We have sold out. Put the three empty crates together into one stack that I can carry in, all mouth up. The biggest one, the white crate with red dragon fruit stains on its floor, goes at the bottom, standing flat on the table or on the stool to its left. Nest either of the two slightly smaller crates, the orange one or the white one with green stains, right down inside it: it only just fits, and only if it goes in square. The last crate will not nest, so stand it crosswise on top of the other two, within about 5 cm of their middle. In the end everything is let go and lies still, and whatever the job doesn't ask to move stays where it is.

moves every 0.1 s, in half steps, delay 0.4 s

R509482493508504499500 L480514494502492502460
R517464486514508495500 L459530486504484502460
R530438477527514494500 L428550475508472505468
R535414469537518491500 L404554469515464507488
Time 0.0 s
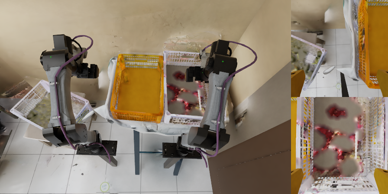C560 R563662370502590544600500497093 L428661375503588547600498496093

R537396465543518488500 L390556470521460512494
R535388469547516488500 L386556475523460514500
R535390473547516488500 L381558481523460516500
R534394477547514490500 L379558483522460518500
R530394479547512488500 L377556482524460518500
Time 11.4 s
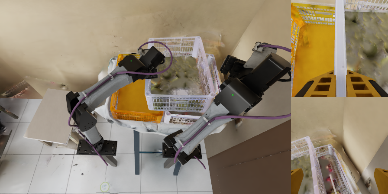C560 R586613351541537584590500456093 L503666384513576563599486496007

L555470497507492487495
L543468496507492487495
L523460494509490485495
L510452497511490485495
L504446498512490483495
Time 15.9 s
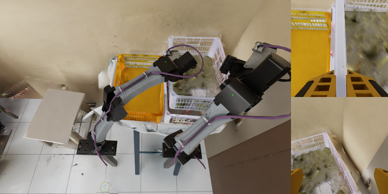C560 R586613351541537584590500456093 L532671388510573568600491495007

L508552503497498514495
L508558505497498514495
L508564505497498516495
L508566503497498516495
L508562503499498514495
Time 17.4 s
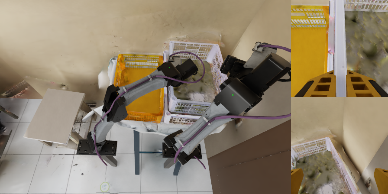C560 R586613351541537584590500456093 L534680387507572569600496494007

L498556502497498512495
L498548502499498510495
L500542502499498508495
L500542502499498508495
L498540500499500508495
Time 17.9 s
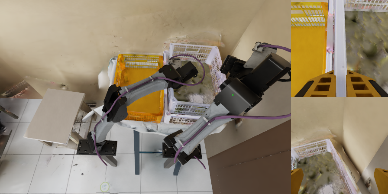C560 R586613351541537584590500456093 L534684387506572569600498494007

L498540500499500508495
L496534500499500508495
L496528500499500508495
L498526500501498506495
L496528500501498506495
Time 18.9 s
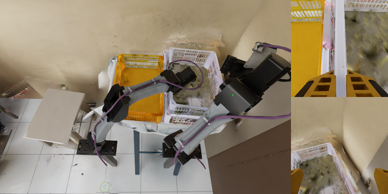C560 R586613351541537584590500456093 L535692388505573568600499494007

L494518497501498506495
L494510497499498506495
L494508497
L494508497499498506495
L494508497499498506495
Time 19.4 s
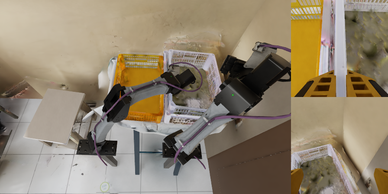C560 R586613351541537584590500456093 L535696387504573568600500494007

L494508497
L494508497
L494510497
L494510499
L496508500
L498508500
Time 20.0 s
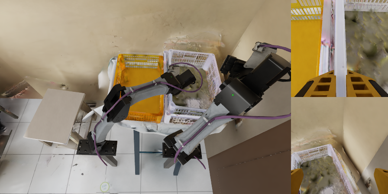C560 R586613351541537584590500456093 L535696387504572569600501494007

L500506500
L502506502
L502504502
L504504502
L502504502
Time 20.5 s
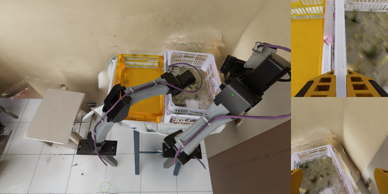C560 R586613351541537584590500456093 L534696387502573568600502495007

L502504502
hold
hold
L502502502500502500514
L502502500500502500513
L500502500500502502510
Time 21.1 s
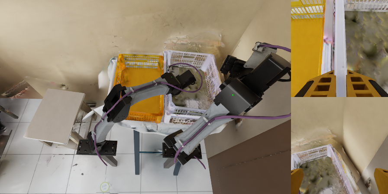C560 R586613351541537584590500456093 L534697387502573568600502495007

L490512495497502508500
L487516493495504510500
L489516493495504510500
L487490491495504510500
L487462489495502510500
L469420487495502508540
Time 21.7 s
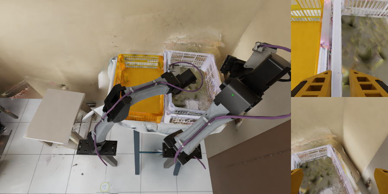C560 R586613351541537584590500456093 L536695388504571570600498496018

L453388488495500506540
L401416487491496509540
L357438485489494509536
L320454487489490507527
L316462493490490503509
R482512500498490500460 L330468490490492501500
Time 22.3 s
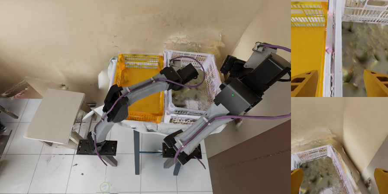C560 R586613351541537584590500456093 L534684387504571570600498496062

R466522503496482498460 L344478489490496499500
R437542504490468495467 L350484488490496497500
R411558508488454495488 L351486486490498497500
R387560507489442493493 L355484482490498495500
R379562505487438493500 L357484479490498495500
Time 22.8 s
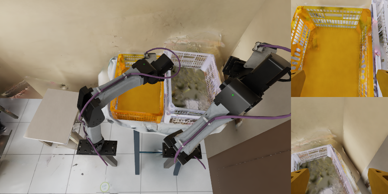C560 R586613351541537584590500456076 L504675387495573568600502505093

R379566507487436493500 L360488473490498495500
R381570505485436493500 L358494467490500495500
R387574505484438495500 L361500459488500497500
R391572502485442493500 L364500455486502497500
R400572499485448491500 L370502454486502497500
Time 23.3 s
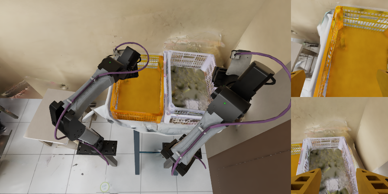C560 R571623352520542588598493481043 L467671387488576564599502517093

R406568497485452489500 L372508450484504495500
R415564502489456487500 L382510449484506495500
R421560505491460489500 L394510452485508493500
R423560505493462489500 L416508458487512493500
R423558505495460491500 L429502465491514491500
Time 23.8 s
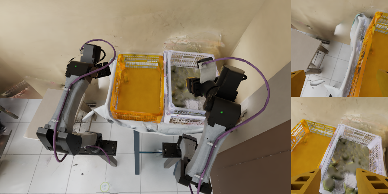C560 R547637353482553583596490527043 L433667382480577560595501530093

R421560505495458493500 L446496477495516491500
R419562502495456493500 L455492488499514492500
R415564502493454493500 L472494493501514492500
R413570502493450493500 L482494496501514492500
R412574500491448493500 L500492500503514492500
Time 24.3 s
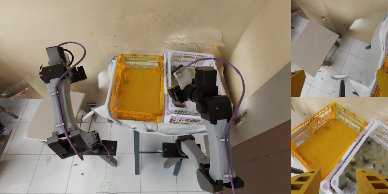C560 R528651351459563566579489560043 L407668373474582551592504539093

R410576494490446495500 L510492503503512492500
R405572485490442497500 L518494504505512492500
R403572481490440499500 L516494503505510492500
R408568477490440501500 L516494503505508492500
R412566478490442503500 L514494503505508492500
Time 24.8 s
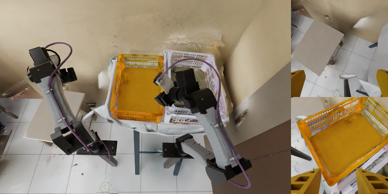C560 R513665351447572546558491581043 L398668371475583549592505539093

R420566476491450505500 L512494503505506494500
R424568475493456507500 L508494503502504496500
R436568476495466508500 L506496501
R448564479495476508500 L504496500
R459550484497484508500
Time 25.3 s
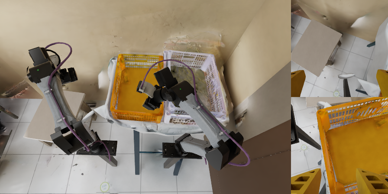C560 R498681350442579520529497596043 L399668371478583551593503536093

R467540487497488510500
R475524488497492510500
R483516488495492508500
R485510487495494506500
R489510485493494505500
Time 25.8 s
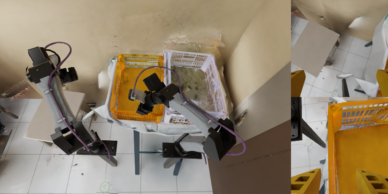C560 R489693347440580510515499599043 L400667371480583552594501534093

R492510483493494505500
R492512483492494503500
R494510483492494503500
R495504487494496503500
R497502492
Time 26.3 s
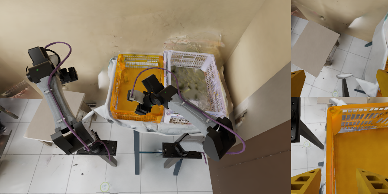C560 R487694348438578511513497599043 L400667371480583552594501534093

R498502496
hold
hold
hold
hold
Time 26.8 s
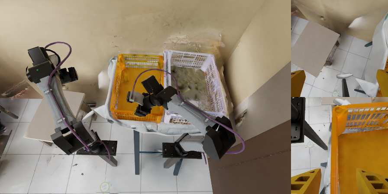C560 R486696346437577506511500599043 L400667371480583552594501534093

hold
R500520496
R501540494
R501554492
R500550498
R495542508506500503500
R493538511508502503500
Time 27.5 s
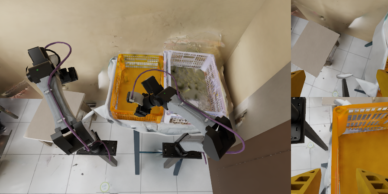C560 R486698345437577506510501599043 L400667371480583552594501534093

R493532513508502503500
R495528512506502503500
R495514514506502503500
R495504514506502501500
R497498512
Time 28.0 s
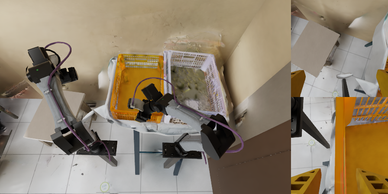C560 R487708343438578504510503599043 L400667371480583552594501534093

R499498510
R501500508
R501500508
R501500508
R501500506
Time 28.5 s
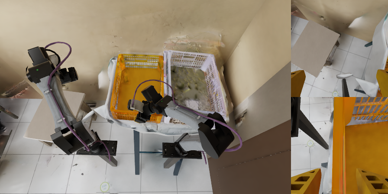C560 R486712344437577505510502599043 L400667371480583552594501534093

R501500506
R501498506
R501498506
R500498504
R500496504
R500496502
R498496502
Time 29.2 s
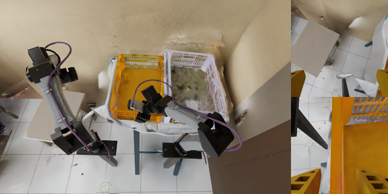C560 R486712344437578505510501599043 L400667371480583552594501534093

hold
R498496502
R498496502
R498496502
R498496502
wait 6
R500500498500500500460
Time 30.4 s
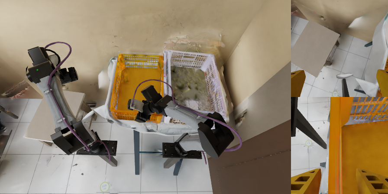C560 R486712345438578506511501599043 L400667371480583552594501534093

R500500498500500500460
R500500498500500500478
R502502498498500500495
R502502498498500502495
R502502498498500502495
R500474498
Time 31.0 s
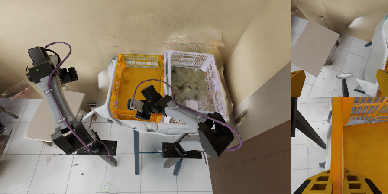C560 R486712345437578507510500599006 L400667371480583552594501534093

R496446496500500500495
R493400493
R490364495504500502495
R490334495510498503495
R490316501516498505495
R492310503517498508495
R494316501518498506495
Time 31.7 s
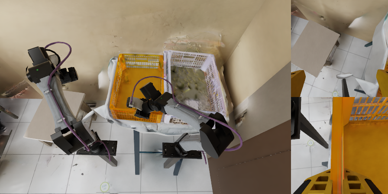C560 R486705344439579504511504599006 L400667371480583552594501534093

R498332504516504500495
R498346504511508495495
R503392510511526495495
R510432519511542495495
R517472528513554493495
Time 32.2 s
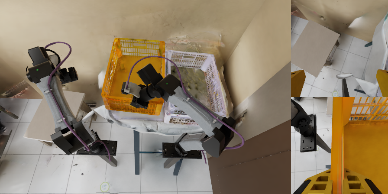C560 R482670343436576505512504599006 L400667371480583552594501534093

R521482538513562493495
R523474556520566498495
R524466571526568502495
R530464583528570503495
R534460592530570503495
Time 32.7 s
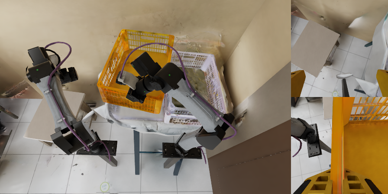C560 R481656342441580512528506596006 L400667371480583552594501534093

R539458600530568503495
R542458608530568501495
R549462615530568499495
R561466620528570497495
R571468623529570493495
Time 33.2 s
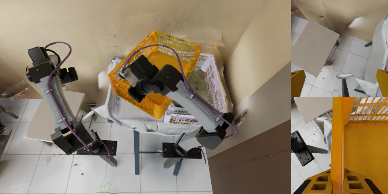C560 R485657348454583531561505579006 L400667371480583552594501534093

R577468626527570492495
R584470628527570488495
R590474629523568486495
R595476623522566484495
R596476615520562482495
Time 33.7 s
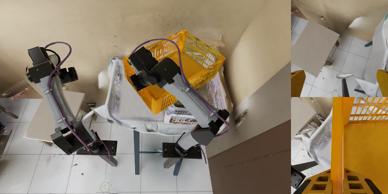C560 R491656364470583547586503551006 L400667371480583552594501534093

R599482598518554484495
R601486584513550485495
R601492562513540489495
R594492551513534493495
R579494536513524495495
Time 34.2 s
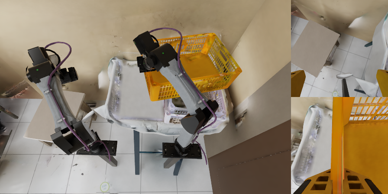C560 R502656386490581558599502515006 L400667371480583552594501534093

R564496526512516497495
R545490516513508495495
R531476509514502495495
R526464504517502494495
R526462502517502492495
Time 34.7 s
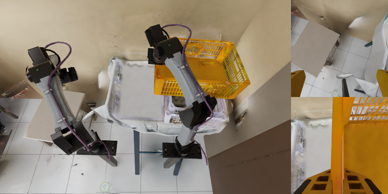C560 R515659396501582557600504492006 L400667371480583552594501534093

R528464501517502490495
R530464501517502490495
R528468501515502489495
R526478504511504489495
R521494508507504489495
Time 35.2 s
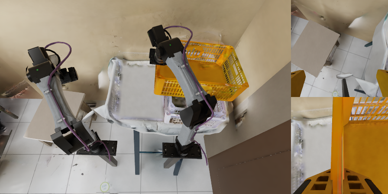C560 R516661397500583556599506491006 L400667371480583552594501534093

R513504509503502490495
R507506507501502494495
hold
hold
hold
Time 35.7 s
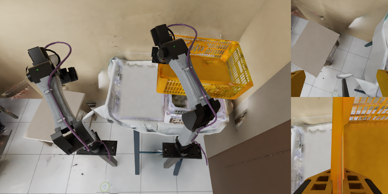C560 R519656397502578562599505491006 L400667371480583552594501534093

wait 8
R498518502
R500534504
R500544504
R502538498
R502518496506500505495
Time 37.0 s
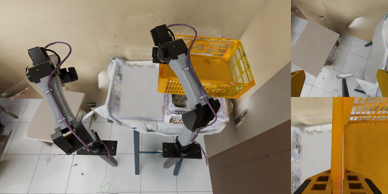C560 R520656397504578562599503490006 L400667371480583552594501534093

R502508496508500505495
R503504494508500505495
R503506494506500505495
R503506494
R503510494
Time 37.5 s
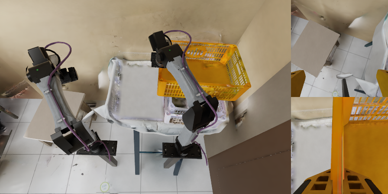C560 R519667399506581559600500490006 L400667371480583552594501534093

R503512494
R503512494
R505512494
R503512494
R503510492
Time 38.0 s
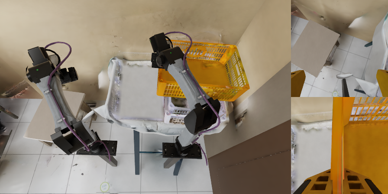C560 R519666399504578562599503490006 L400667371480583552594501534093

R503510492
R503512494
R501512494
R501510494
R501508492
R499508492
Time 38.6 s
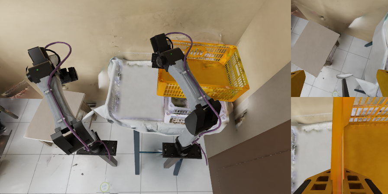C560 R520666399504577564599503490006 L400667371480583552594501534093

R499508492
R499508492
R499508492
R499508494
R499508494
R499506494
R499506494
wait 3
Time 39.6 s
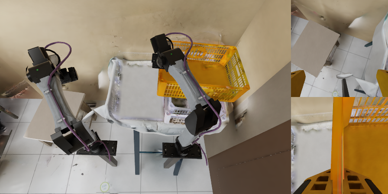C560 R520667398504578563599503490006 L400667371480583552594501534093

hold
R498498502502500502527
R498498502502500502527
R498498502502500502520
R496496504
R498496504
R498496504
R496472500
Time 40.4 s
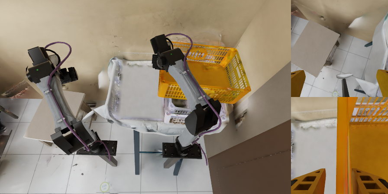C560 R520668398505579561599502490031 L400667371480583552594501534093

R496446496
R494410481504496502500
R492388473508494501500
R487408451508488497500
R482438434507482493500
R486460430507480491500
R492452435511482493500
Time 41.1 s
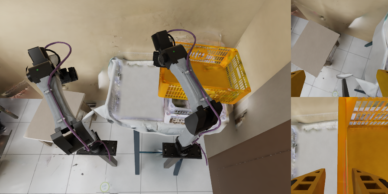C560 R521659396504577564599503490031 L400667371480583552594501534093

R499456448513486495500
R498466462511490495500
R500480480506494497500
R499490492504496496500
R500494498
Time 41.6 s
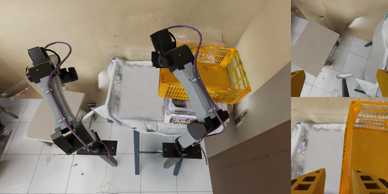C560 R517647385498574568600502502031 L400667371480583552594501534093

R500492500
R500490500
R500488500
R500490500
R498490500
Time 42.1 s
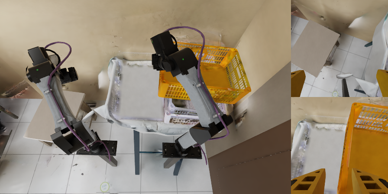C560 R517645381496572569600500506031 L400667371480583552594501534093

R498492500
R498494502
R498496504
R498496504
R498496504
